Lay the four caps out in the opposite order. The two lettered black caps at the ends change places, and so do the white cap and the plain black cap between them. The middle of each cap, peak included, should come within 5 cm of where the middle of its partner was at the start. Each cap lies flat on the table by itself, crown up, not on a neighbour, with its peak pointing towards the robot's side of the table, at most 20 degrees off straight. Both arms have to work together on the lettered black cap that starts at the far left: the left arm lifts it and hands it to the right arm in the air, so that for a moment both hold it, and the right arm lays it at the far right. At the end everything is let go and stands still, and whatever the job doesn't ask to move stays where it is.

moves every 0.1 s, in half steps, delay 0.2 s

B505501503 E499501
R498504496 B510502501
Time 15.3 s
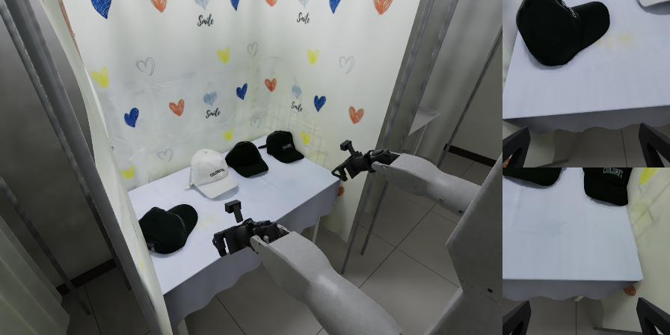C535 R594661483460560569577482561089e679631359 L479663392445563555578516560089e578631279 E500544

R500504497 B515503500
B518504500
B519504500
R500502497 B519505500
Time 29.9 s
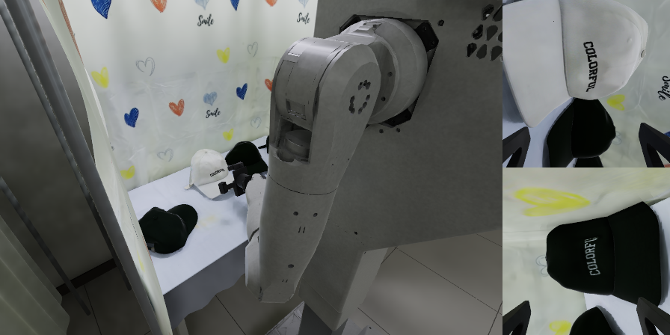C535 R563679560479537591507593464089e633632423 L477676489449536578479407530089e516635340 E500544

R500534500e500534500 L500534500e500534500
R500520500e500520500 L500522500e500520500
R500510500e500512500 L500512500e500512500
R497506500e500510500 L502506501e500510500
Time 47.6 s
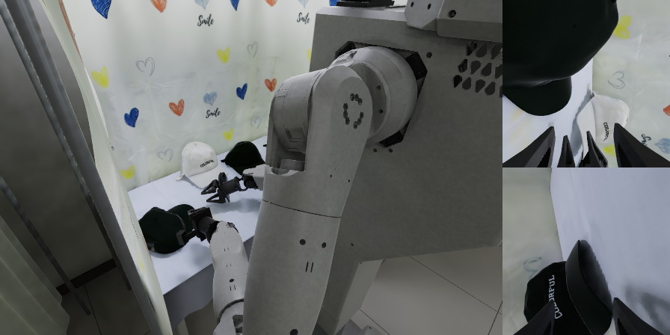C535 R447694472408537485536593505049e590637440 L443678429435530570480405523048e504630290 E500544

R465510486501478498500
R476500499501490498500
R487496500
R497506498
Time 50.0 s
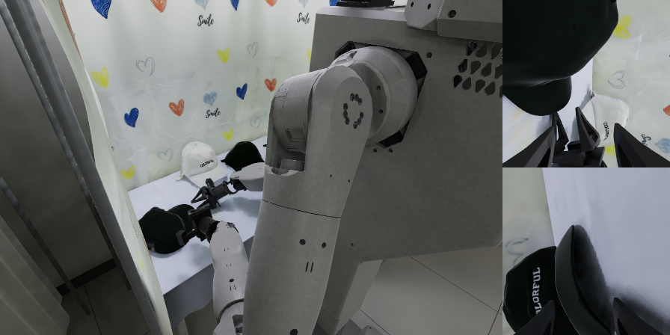C535 R437699465412537470536593511049e575632444 L443678429435530570480405523048e504630290 E500544

R499514504e495496514
R500500500
R500500500500500500500
hold
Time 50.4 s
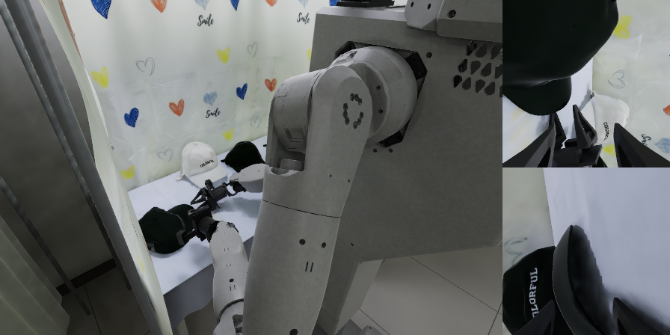C535 R436700465412537470535593512049e573631444 L443678429435530570480405523048e504630290 E500544

R502502504
R498502503
R489496501
R472498496
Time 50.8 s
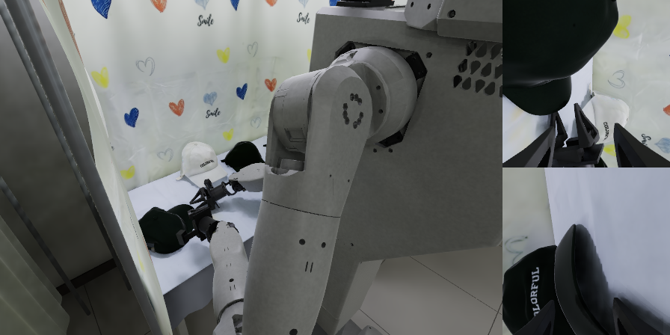C535 R436699465412536469534593512049e573630445 L443678429435530570480405523048e504630290 E500544

R456498488
R447498484
R500500500 B500500500
R500500500
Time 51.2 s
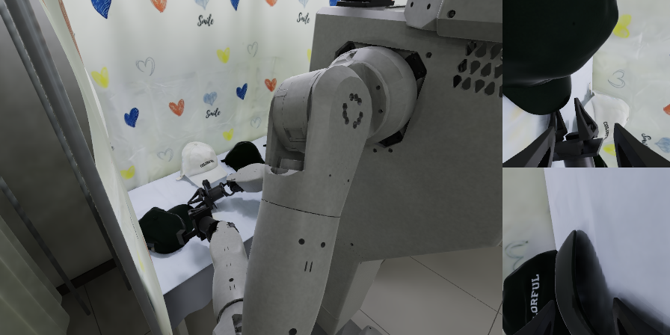C535 R432699465411536470534593511048e569629444 L443678429435530570480405523048e504630290 E500544

R505496504
R504506505
R502502504
R502502507
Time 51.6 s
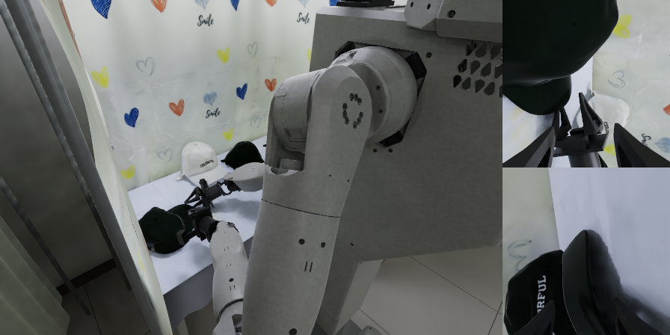C535 R430697463412536470534593512049e568629444 L443678429435530570480405523048e504630290 E500544

R492502504
R481500498501502498500
R474500495
R467496487
R471488488499500504500
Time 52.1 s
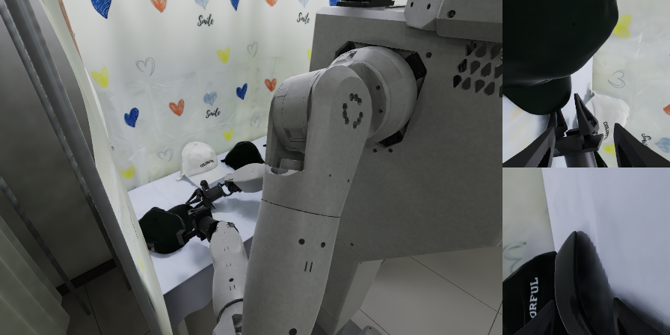C535 R431700464412537471536593511049e567628444 L443678429435530570480405523048e504630290 E500544

R488492496500500507500
R500492503499500512460
R508496509496500515460
R512460507497498523465
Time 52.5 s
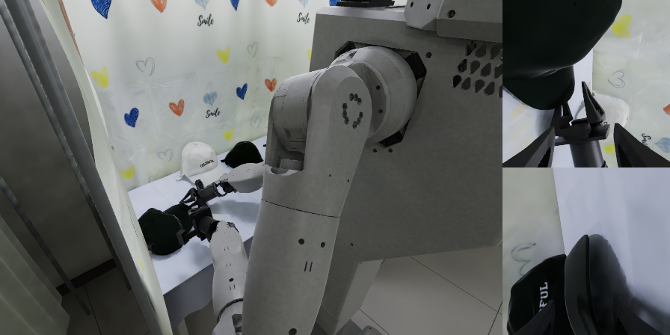C535 R426696461411533470532594510042e563627443 L443678429435530570480405523048e504630290 E500544

R518432503499496527484
R519426507502494530490e551512532
R518436509502494530493e534504531
R512434517500496530494
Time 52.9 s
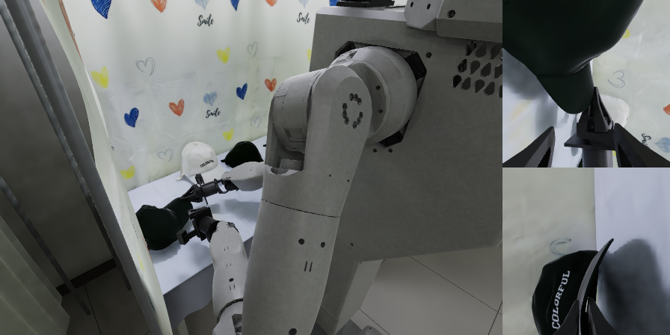C535 R426684461407515467513599509007e567628444 L443678429435530570480405523048e504630290 E500544

R502416517496496535494
R497442510500498523494
R494474505501498508494
R499494502
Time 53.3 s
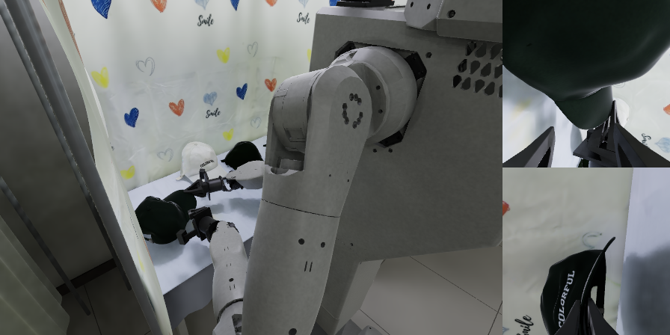C535 R430674462407498464495600508007e572629448 L443678429435530570480405523048e504630290 E500544

hold
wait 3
R499502502500508503494
R499504504500516503494
R500510507499532504494
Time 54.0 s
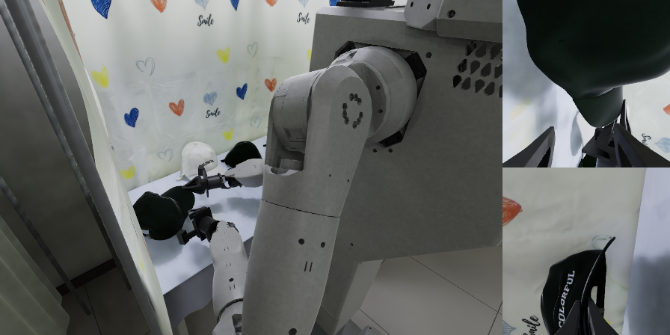C535 R429672463407496464492599509007e572629448 L443678429435530570480405523048e504630290 E500544

R502520507497544508494
R508526506494552508494
R508530499495552506494
R510524497494552501494
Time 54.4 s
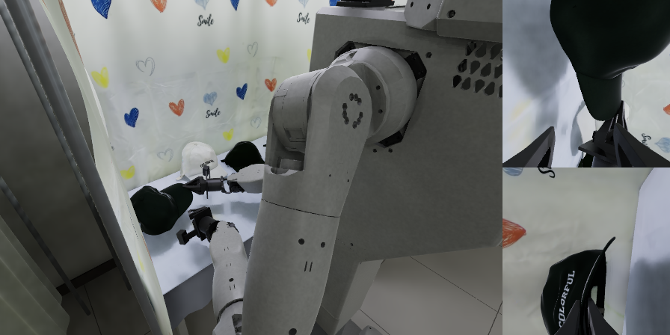C535 R429674467401493488491599513007e576633442 L443678429435530570480405523048e504630290 E500544

R513526500495552494494
R516522499495550491494
R516520499495548491494
R509522495495536494494
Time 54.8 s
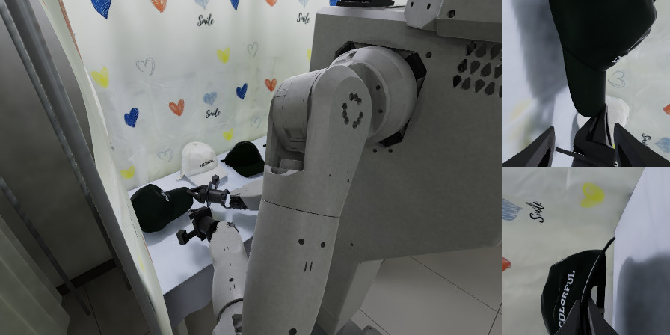C535 R432681468403496524500599515007e580638427 L443678429435530570480405523048e504630290 E500544

R503524490495524496494e486502476
R498526493497510500494e486498499
R500524507
R500518510498502499494
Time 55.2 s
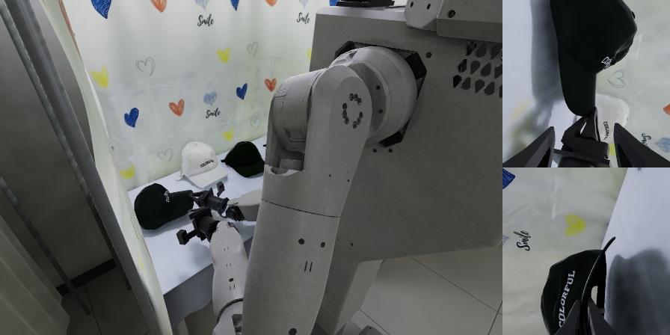C535 R434685467411500545507599512007e579639419 L443678429435530570480405523048e504630290 E500544

R500516510495504496494
R499522504486504489540
R501530506479504484540
R504536505474504478535e514504518
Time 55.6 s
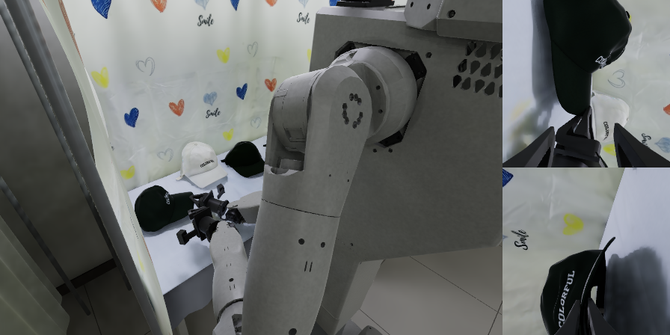C535 R434688468411502546508599511010e577639420 L443678429435530570480405523048e504630290 E500544

R504536505471504475515e512502524
R513540510472504474500
R514530511474506478500
R520518500483504487500
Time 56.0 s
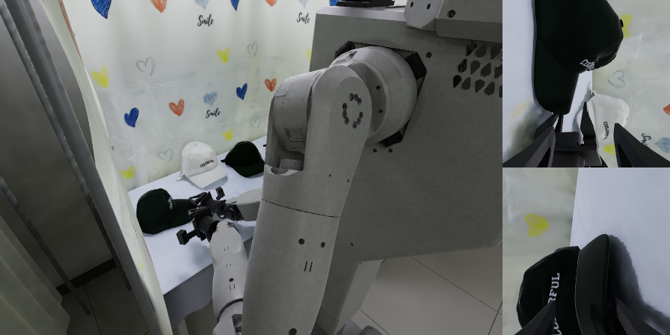C535 R434696467414525545525597493048e579639422 L443678429435530570480405523048e504630290 E500544

R530512488489502494500
R547504485494502498500
R565510482e572518502
R583498501498506503500e589518506
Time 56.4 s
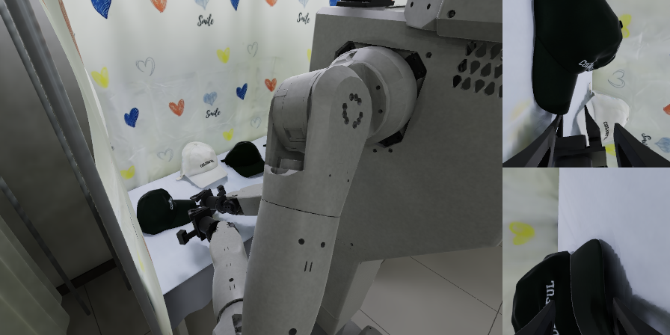C535 R437695468417534544531594485048e583640423 L443678429435530570480405523048e504630290 E500544

R591484522498508509500
R607468535497510513500
R618462540495510514500
R627456535496512515500
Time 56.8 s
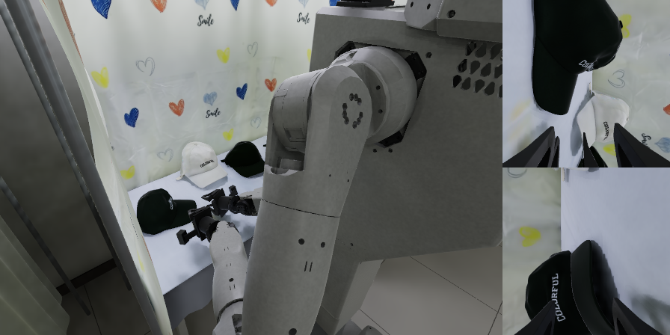C535 R451692468417531546526595483048e599643422 L443678429435530570480405523048e504630290 E500544

R633460524496512515500
R633458511496512515500
R634460507495512516500
R632458509495514516500
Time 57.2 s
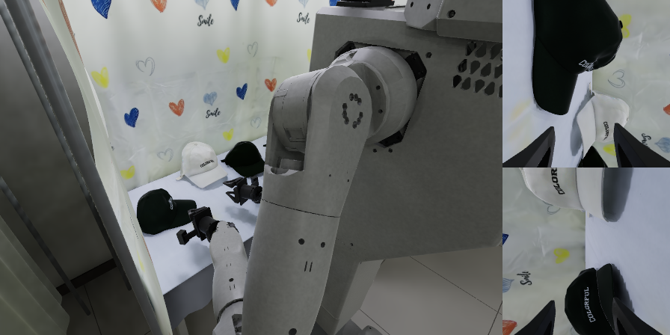C535 R474680476418521553512597481048e621643421 L443678429435530570480405523048e504630290 E500544

R631458507495516516500
R627456515497518518500e597474443
R623456517497518520500e586474435
R608462520494518521500
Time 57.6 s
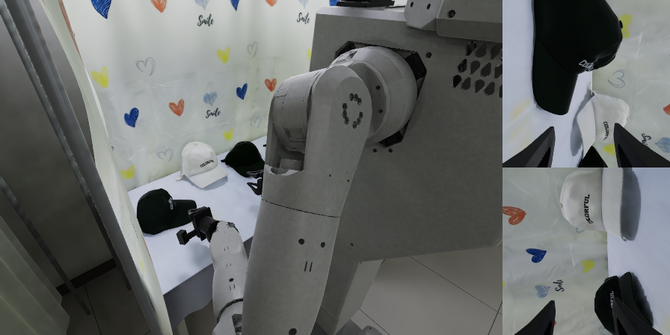C535 R498668479422510561497598480048e642639414 L443678429435530570480405523048e504630290 E500544

R597466522494518521500
R567480521496512515500
R539490518496508512500e499500446
R516496512496506505500e487506455
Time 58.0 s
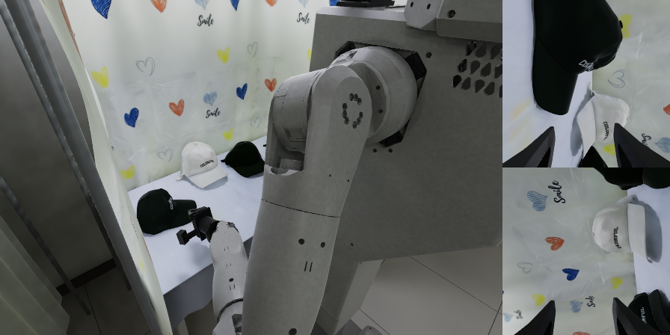C535 R519659484429500571480596481048e654635405 L443678429435530570480405523048e504630290 E500544

R504500501496504502500
R492508484
R500508497
R503506502
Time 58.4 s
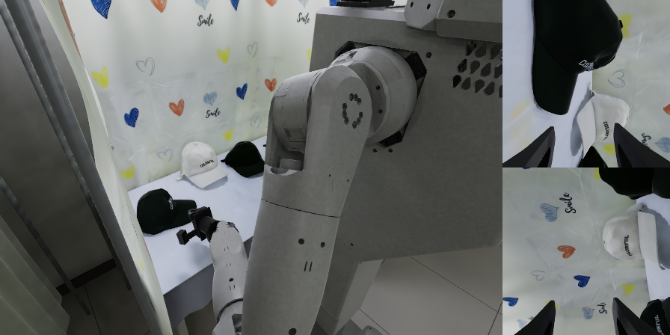C535 R522657487432497573475595480048e654634399 L443678430435530570480405523048e504630290 E500544

R502504501
R502504501
R500504500
hold
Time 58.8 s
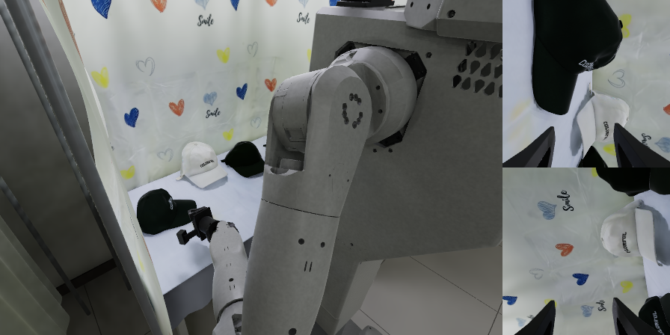C535 R522657487431498573475595480048e654634399 L443678430435530570480405523048e504630290 E500544

hold
L501504508500496500500
L502506517500492497500
L509514545498486496500
L509520570500480497500
L510538596500476497500e561562628
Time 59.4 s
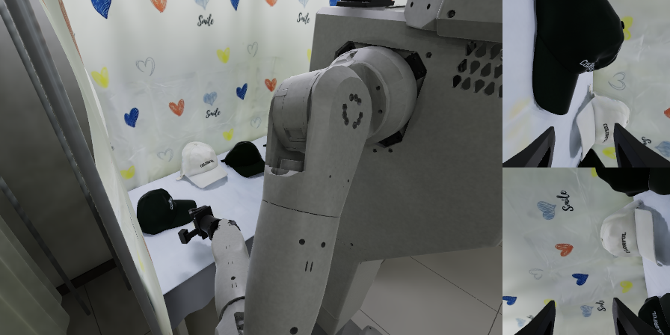C535 R522657487431498573475595480048e654634399 L444678431433532567478405523048e506632294 E500544

L510548614501474496500e574560653
L507560612499472494500e579552667
L502568615498468493500e579542682
L499556600498470493500e574530666
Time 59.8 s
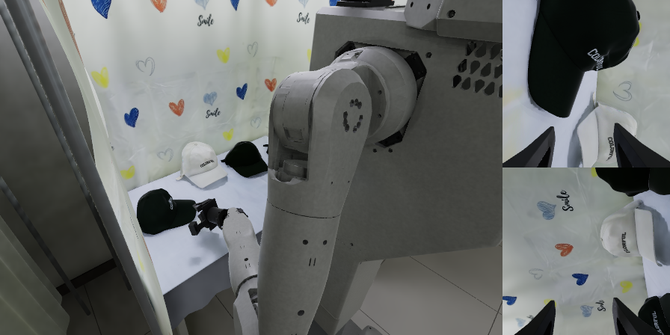C535 R522657487431498573475595480048e654634399 L445684445425533557474406520048e514640312 E500544

L498546584499472494500e569520649
L496528558500480497500e547510602
L502514534500490497500e526506558
L506504515
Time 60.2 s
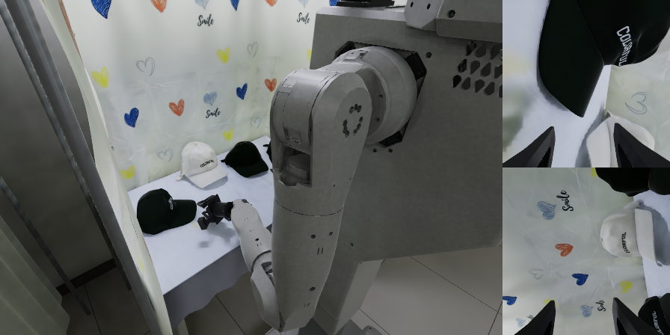C535 R522657487431498573475595480048e654634399 L445693458419537546468407518048e524644332 E500544

L498504496
L495504494
L495504494
L495502496
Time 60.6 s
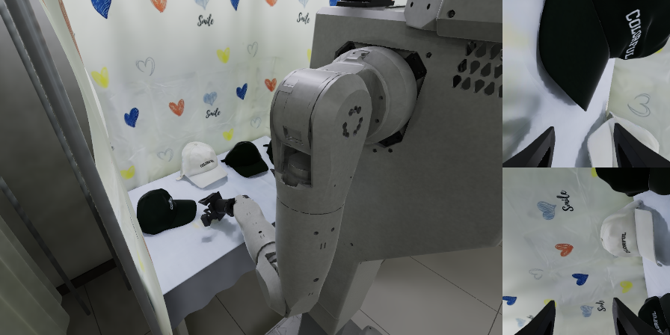C535 R522657487431498573475595480048e654634399 L446694462418538544466407517048e527644339 E500544

L497502498
hold
hold
hold
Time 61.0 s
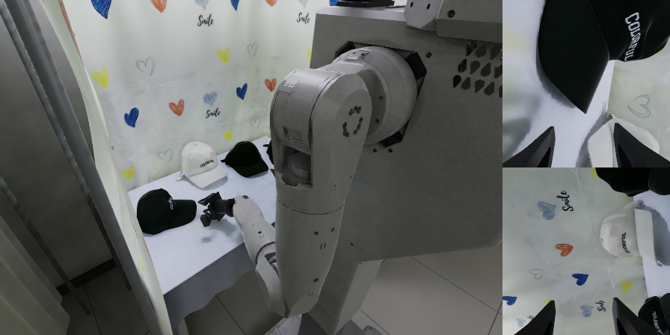C535 R522657487431498573475595480048e654634399 L445694461418538544467407517048e526644339 E500544

L494506501
L489508501
L486508505
L485508506502502501500e517502518
L485506509e520502520
L491508508
L499510514
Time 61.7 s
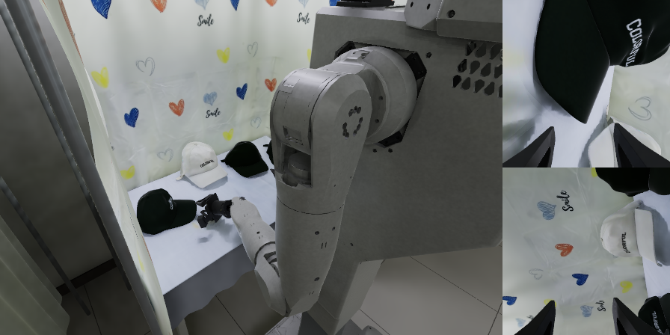C535 R522657487431498573475595480048e654634399 L441695460418537543468407517048e526644340 E500544

L497510513
L493504512
L497504510
L501510508
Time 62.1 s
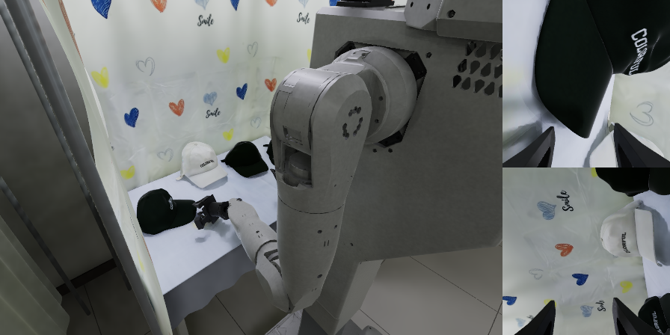C535 R522657487431498573475595480048e654634399 L439697461418537543468407518048e527644343 E500544

L504514508
L507514508
L504512508
L502512507
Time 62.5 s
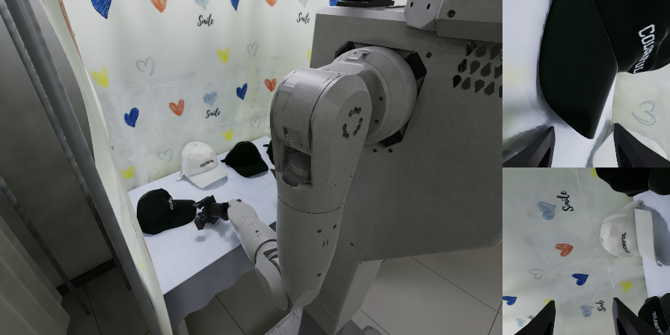C535 R522657487431498573475595480048e654634399 L439699461418537544468407518048e527644344 E500544

L502514507
L500500500500500500500
L500500500
hold
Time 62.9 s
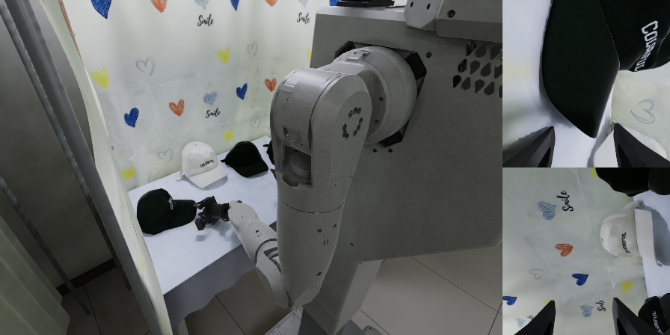C535 R522657487431498573475595480048e654634399 L440700462417535544470406517048e527644344 E500544

hold
L495500506
L491496508
L478498516
L463498522
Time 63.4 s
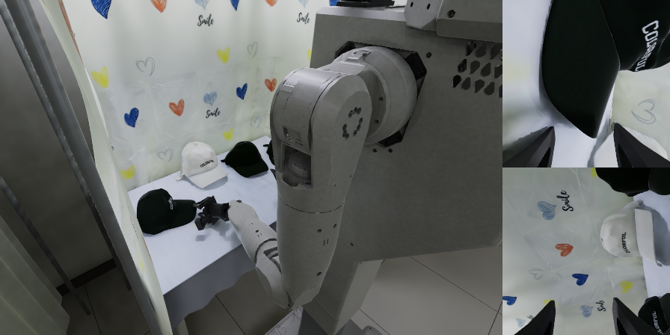C535 R522657487431498573475595480048e654634399 L439700462418536544469407517048e527644345 E500544

L455498526
L453498525
L472494516503500502500
L490492510504500505500
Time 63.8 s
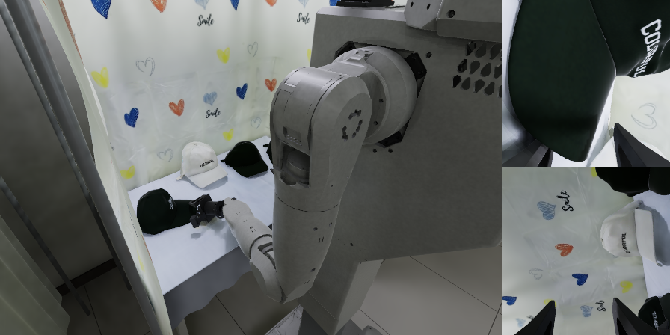C535 R522657487431498573475595480048e654634399 L433699465418536544469407518048e523644348 E500544

L500488503507500510460
L506486499509500515460
L508456493515498517465
L510434490521498516484
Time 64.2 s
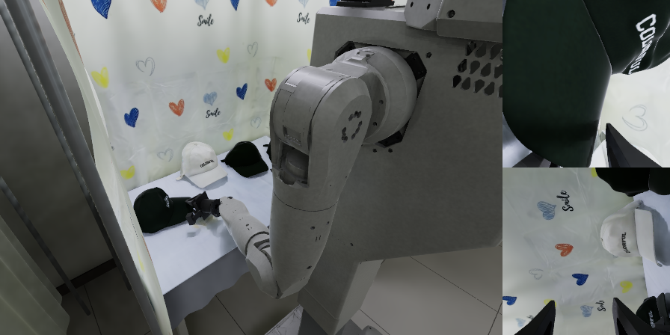C535 R522657487431498573475595480048e654634399 L429695467415528545476404514026e522644350 E500544

L517436491523496515489
L523438500524496518492
L524432511525496520493
L519422515526498522493
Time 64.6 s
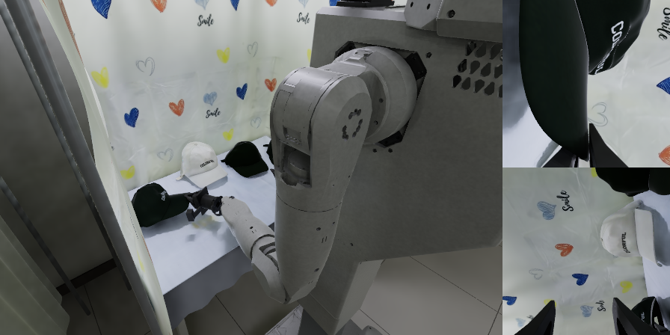C535 R522657487431498573475595480048e654634399 L430683465412510546489401500008e526644348 E500544

L509446512517498513493
L502478507506498505493
L500496503e491500498
Le490500497
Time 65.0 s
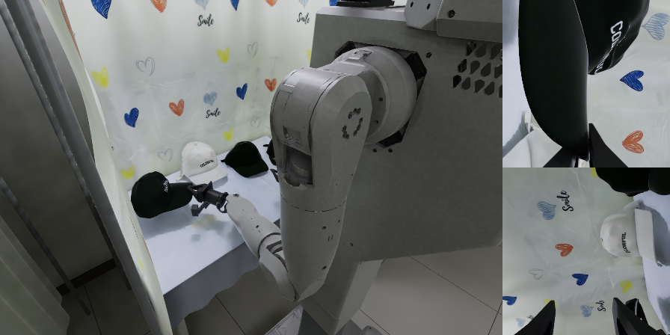C535 R522657487431498573475595480048e654634399 L434673466411495545499401488008e530644349 E500544

L494494501
L498494503
L502496504
L502498504
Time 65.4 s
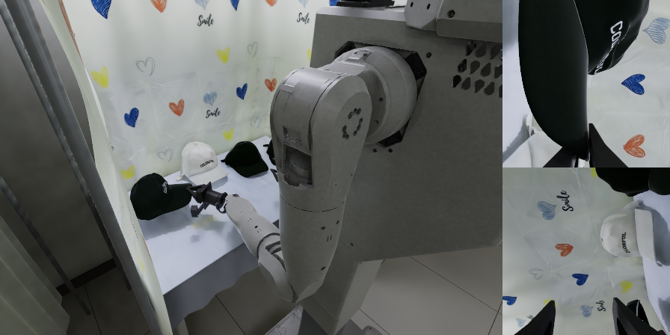C535 R522657487431498573475595480048e654634399 L433673466410495544499401488008e529644349 E500544

hold
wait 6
R495502506 L508496503502508501493
R489504511500500503500 L515488507502514501493
R469504527498498506500e456520494 L536470515503528502493
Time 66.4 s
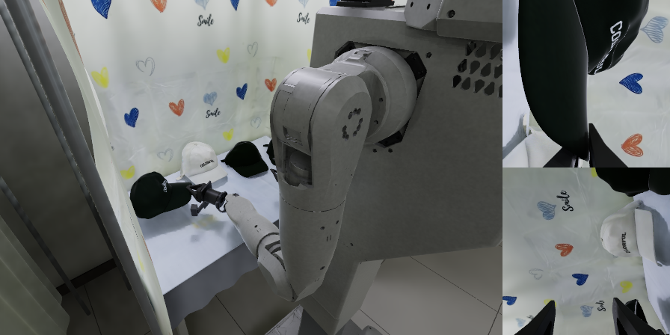C535 R522657487431498573476595479048e653635399 L433672466411494544500401487008e529644348 E500544

R453502542498496509500e436528498 L554456519506538505493
R446498544498498509500 L580446527508546509493
R448496541498498509500 L591446532508546509493e466500436
R466498527498498506500 L607450542507546508493
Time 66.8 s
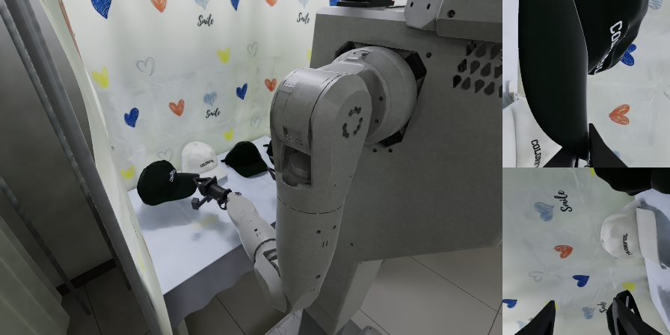C535 R517658493430497572473594478048e647637399 L442664472422490562498402483008e526644341 E500544

R483500515e465512483 L610456544506544505493
R494500505e472508471 L609464549503540500493
R495506491 L617474555498538499493
R496504492 L615488561497538498493
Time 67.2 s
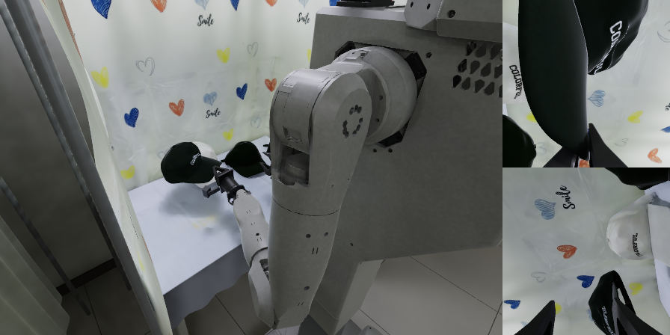C535 R511656499429494571470593478048e640640402 L464655481446484583496402478008e521644332 E500544

R500504497 L607494565495536496493
Re486504479 L580506559494532498493
Re484504478 L564512554496530499493
R498504496 L536514538498522499493
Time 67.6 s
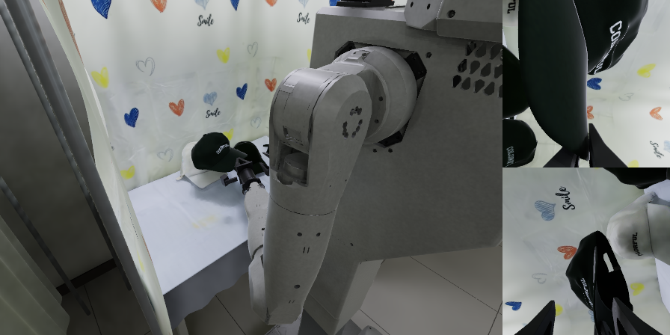C535 R511657498429494570470593478048e638640399 L488653493470488594487402483008e519644334 E500544

L516514522498514499493
L504508508
R502502504 L502504501
hold
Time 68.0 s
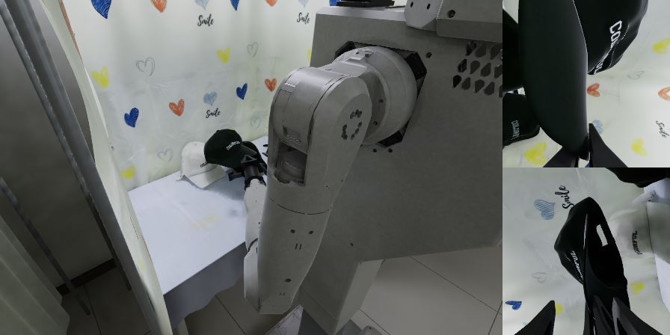C535 R511657497429494571470592477048e636641396 L495655500483489598485402487008e515644339 E500544

hold
hold
B501495496
B501490492
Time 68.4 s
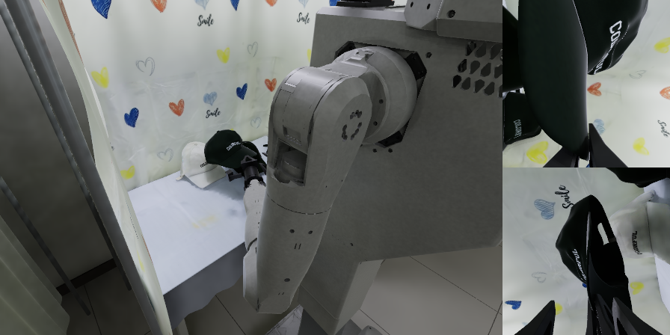C535 R510657497429494570470593477048e636641397 L495656500483490598485402487008e515644339 E500544

B502485489
B503482489
B503480488
B503480488
B503480488
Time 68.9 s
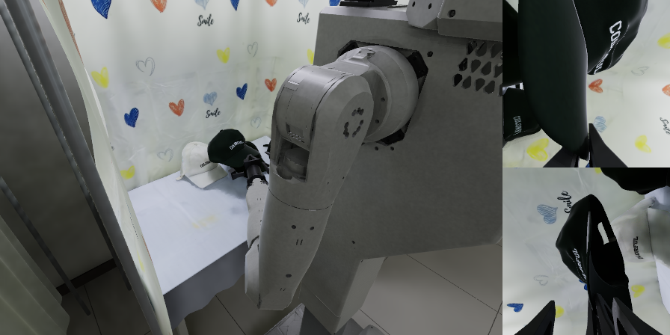C535 R514657500430494572469593478048e638641397 L499656503485490598485402488008e516644341 E500544

B503480487
B504480487
B504480487
B504480487
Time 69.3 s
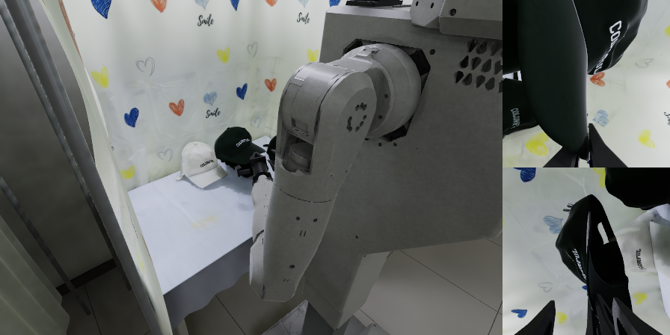C535 R521657505432494573469593478048e642641399 L506656508487490599485402488008e519644346 E500544

B503481488
B503481488
B503481487
B504480487
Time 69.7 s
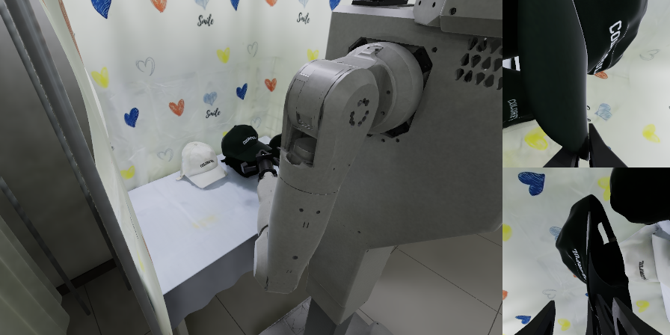C535 R528657509434494575468593479048e647641400 L513656513490490599484402488008e522644351 E500544

B504480487
B504480487
B504480487
B503480487
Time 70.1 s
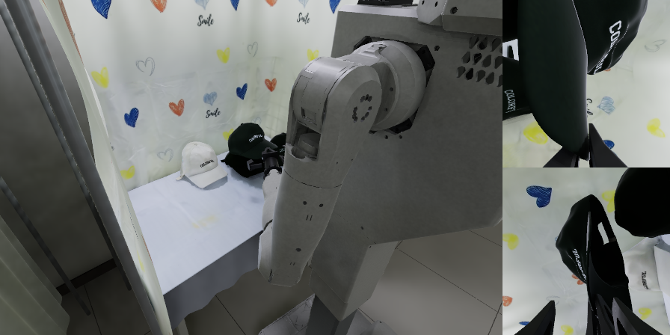C535 R535657514436494577468593480048e651641401 L520656518493490599484402489008e524644356 E500544

B503480487
B503480487
B503480488
B503480488
